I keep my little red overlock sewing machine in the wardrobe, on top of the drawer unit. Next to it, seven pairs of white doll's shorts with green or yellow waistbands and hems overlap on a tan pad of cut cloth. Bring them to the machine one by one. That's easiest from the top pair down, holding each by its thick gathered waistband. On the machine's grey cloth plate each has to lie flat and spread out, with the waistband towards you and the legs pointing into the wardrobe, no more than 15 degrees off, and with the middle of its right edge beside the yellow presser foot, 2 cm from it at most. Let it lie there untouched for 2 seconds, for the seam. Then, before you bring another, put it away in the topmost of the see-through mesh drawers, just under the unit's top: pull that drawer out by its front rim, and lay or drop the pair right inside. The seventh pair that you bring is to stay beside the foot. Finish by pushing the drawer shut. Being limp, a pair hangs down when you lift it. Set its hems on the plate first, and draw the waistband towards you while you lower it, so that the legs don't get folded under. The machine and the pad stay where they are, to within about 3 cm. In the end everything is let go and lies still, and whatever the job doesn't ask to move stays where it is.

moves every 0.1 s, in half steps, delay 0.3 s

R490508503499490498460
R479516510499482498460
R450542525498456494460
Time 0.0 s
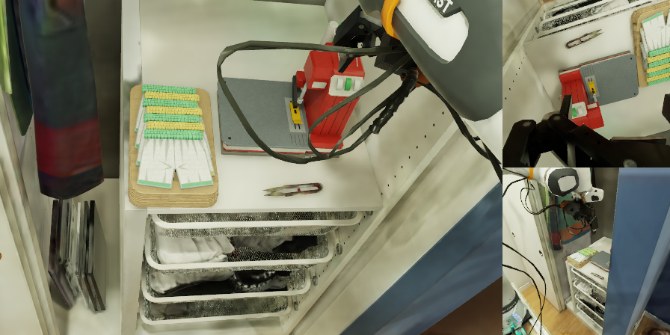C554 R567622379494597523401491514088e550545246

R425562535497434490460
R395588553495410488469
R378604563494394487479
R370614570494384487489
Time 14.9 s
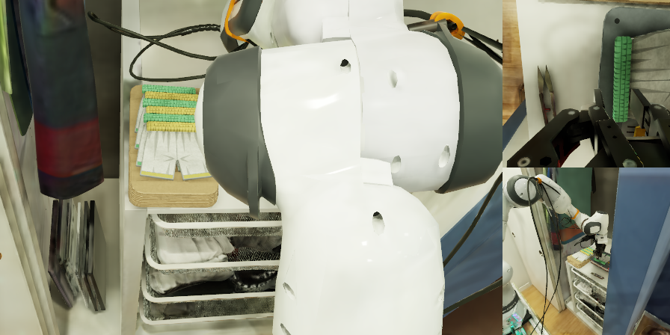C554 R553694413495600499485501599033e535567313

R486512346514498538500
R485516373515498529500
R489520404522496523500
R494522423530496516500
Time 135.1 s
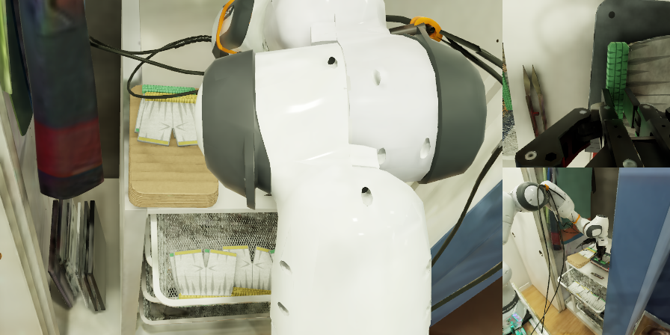C554 R553702419502600497483503599017e534574320

R490500503505496503490
R490500503505496503490
R491500502505498503490
R494498500
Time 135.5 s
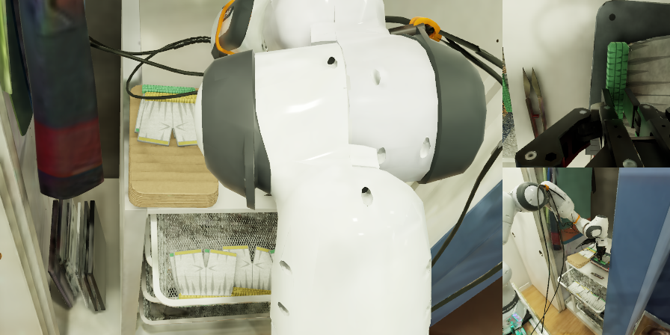C554 R552703419502600498483502599017e534574320

R499496498
R500494497
R500492497
R500492497
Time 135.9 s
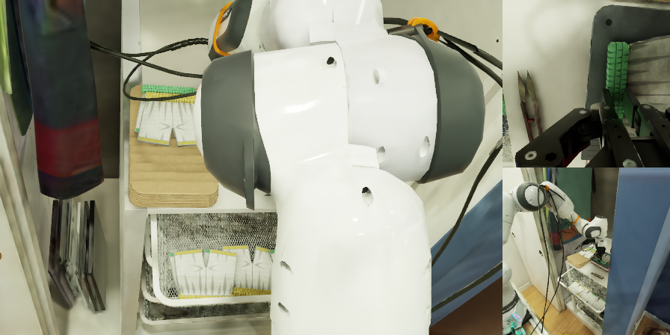C554 R551703419501600500482500598017e534574320

R497494497
R497496497
hold
hold
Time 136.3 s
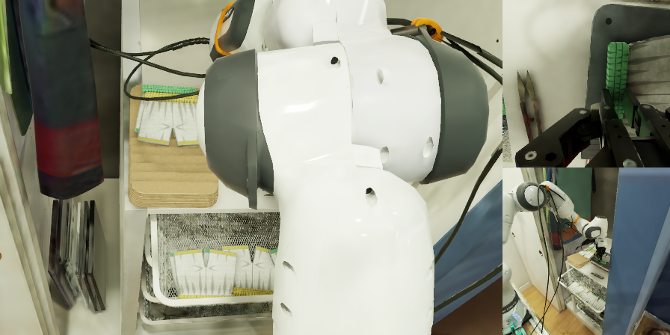C554 R551703419500600500482500598017e534574319

hold
hold
hold
hold
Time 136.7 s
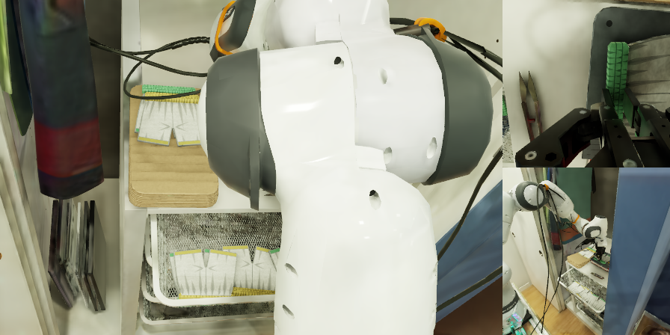C554 R551702419500600500483500598017e534573319

R501500502499500498516
R501500502499500498516
R501500502499500498516
R501500502499500498508
R501492502
R501484502
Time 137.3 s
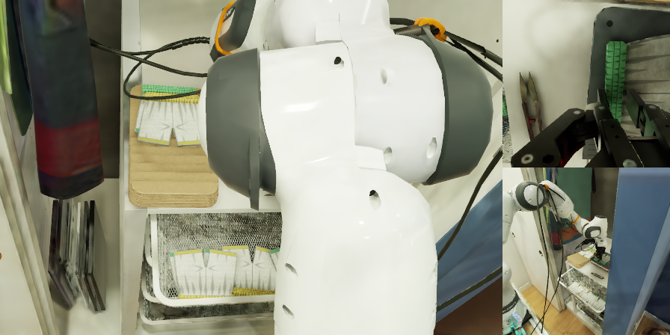C554 R551702419500600500483500598033e534573319

R502470499
R502456496
R503456492
R506462489
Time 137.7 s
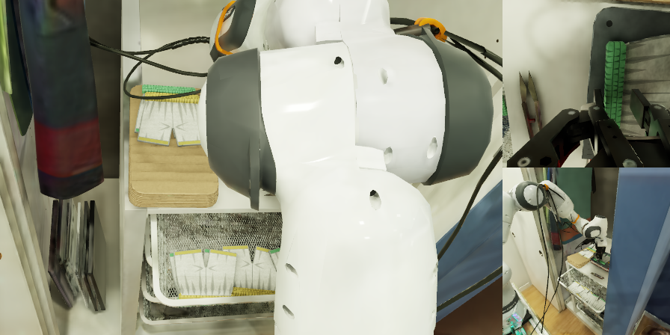C554 R551702419500600501483499598033e535573318

R506476489
R505488488
R505496488
R505498488
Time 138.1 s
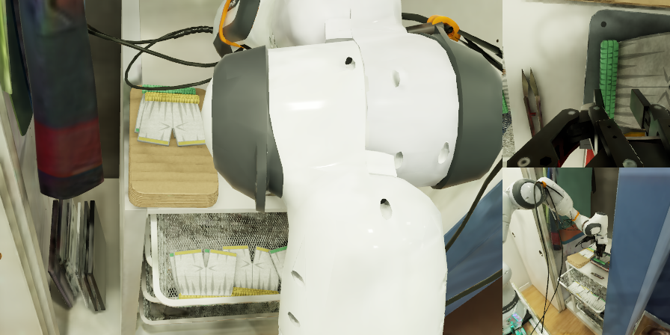C554 R551696420499600501482499598033e535571317

R505498488
R502496490
R502496493
R499496496
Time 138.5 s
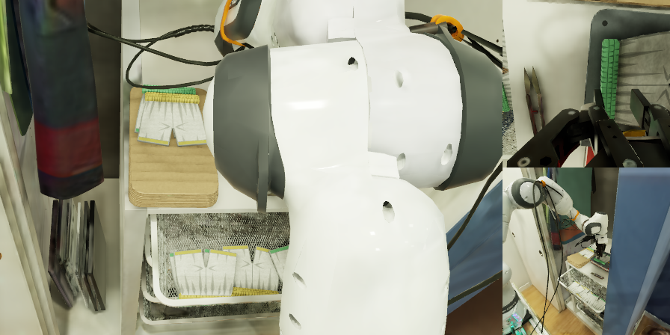C554 R551696419500600500482500598033e535570316

hold
hold
hold
hold
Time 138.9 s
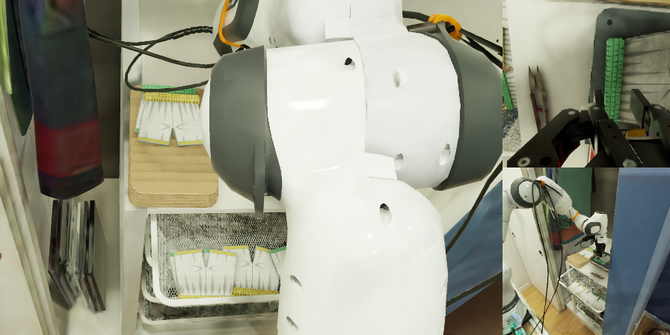C554 R551696418501600500482500598033e535570316

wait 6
R501512504
R501524507
R499538508
R499552511
R498556513
R499554517
R500542518
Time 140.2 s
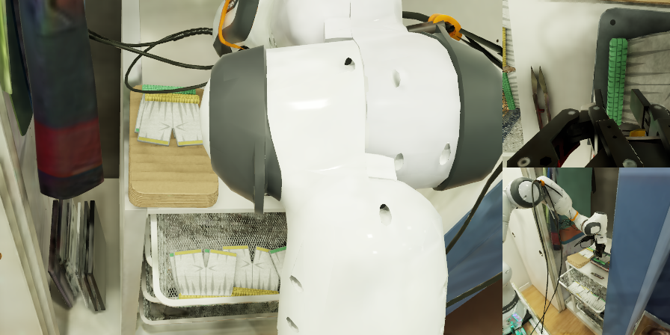C554 R551697417501600499483501598033e535570316

R500528521504500505500
R498518523504502505500
R498514523505502506500
R498514523505502506500
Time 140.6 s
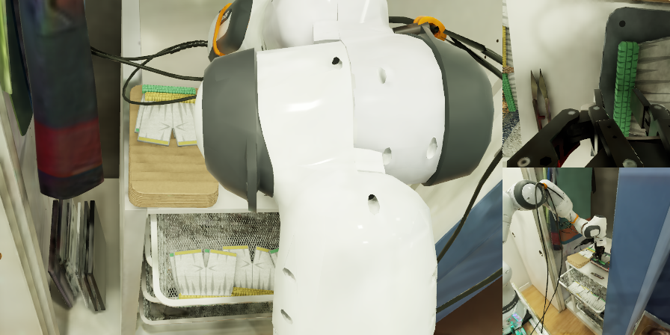C554 R551703416502600497482503598033e534572318

R497514524505500506500
R499512520
R500512516
R499508511
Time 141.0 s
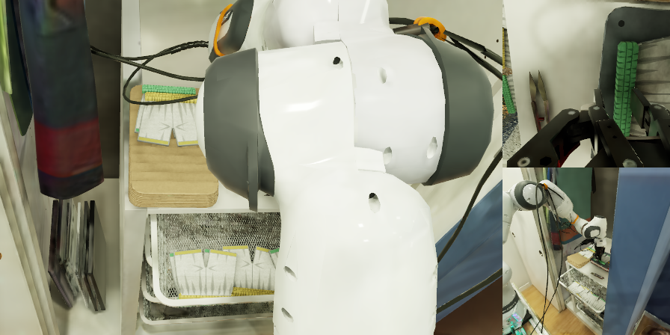C554 R551703417501600498483502599033e534573319

R498504507
hold
hold
R500496497
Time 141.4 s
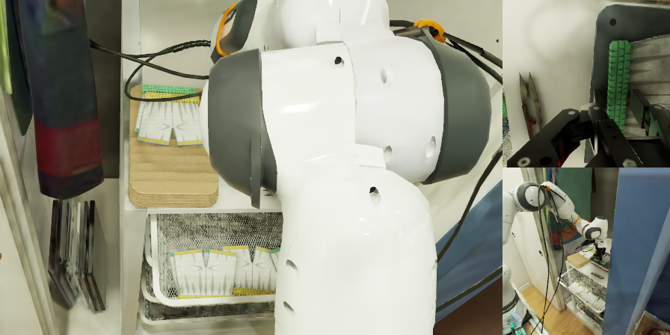C554 R551705419500600500482500598033e535574320

R502498496
R502498496
R502498496
R502498496
R502498496
R502498496
R502498496
R502498496500502500467
R499498496500502500467
R499498496500500500470
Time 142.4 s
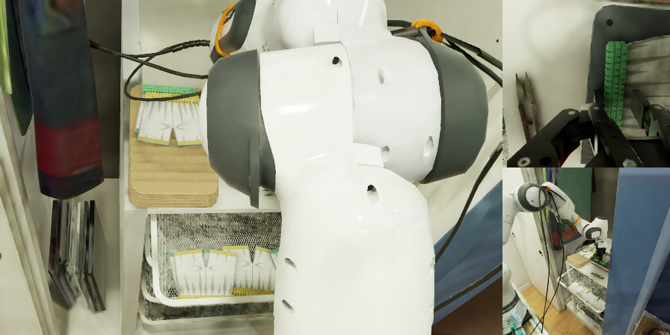C554 R551705419500600500482500598033e535575320

R499498496499500498481
R499498496499500498483
R499498496499500498483
R499498496499500498483
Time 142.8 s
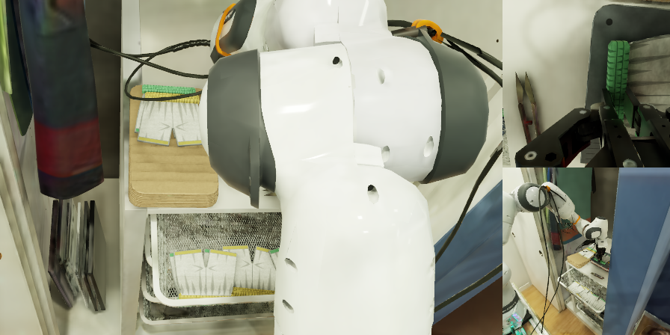C554 R551704419500600500482500598017e535575320

R499498496
R499498496
R499498496
R499498496
R499498496
R502498496
R502498496
hold
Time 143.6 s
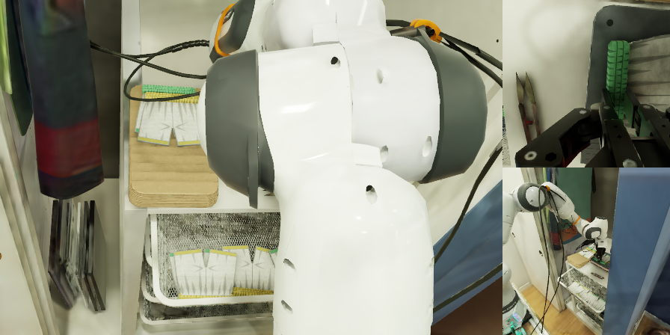C554 R551704419500600500482500598017e534575320

hold
hold
hold
hold
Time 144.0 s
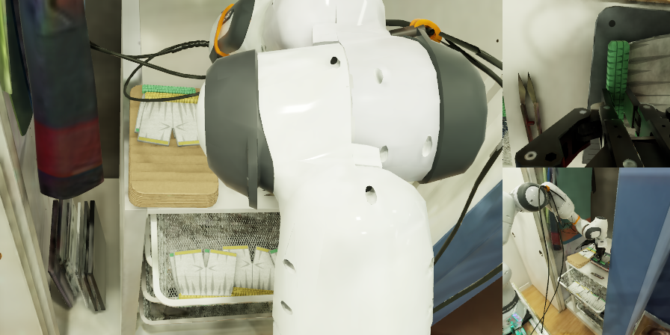C554 R551704419500600499482501598017e534574320

R500486497
R499472493
R497434479
R497398466
